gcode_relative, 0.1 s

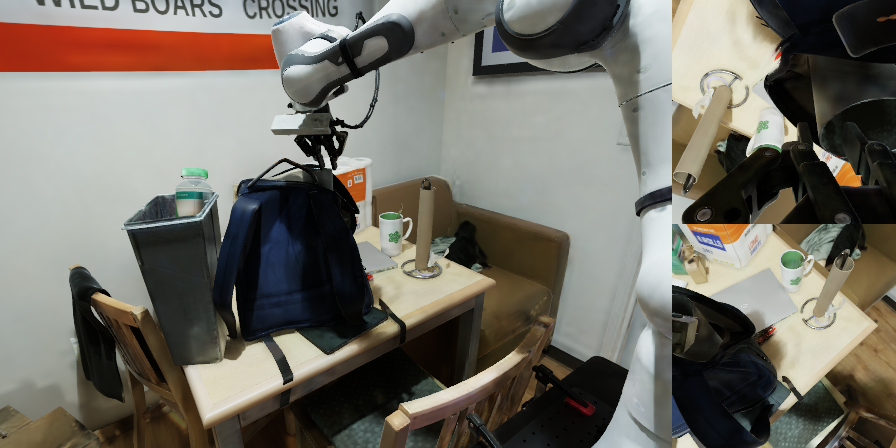R 724 46 405, 20 -34 -92, 82 57 -3, 31. Camera -61 516 588, 80 -49 -35, -54 -84 -4

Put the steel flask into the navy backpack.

G91 G1 X-1.0 Y1.6 Z11.1 A0.0 B0.0 C0.0 S30.0
